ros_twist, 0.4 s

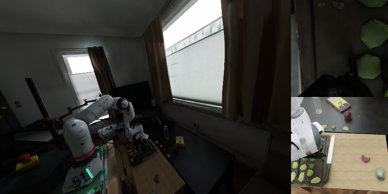R 441 191 55, -1 -1 -100, 1 100 -1, 30. Camera 255 -620 885, 37 90 -22, 89 -41 -18

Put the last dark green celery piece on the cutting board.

twist: {linear: {x: 0.000, y: 0.001, z: 0.000}, angular: {x: 0.00, y: 0.00, z: 0.00}}
gripper: {position: 0.000}
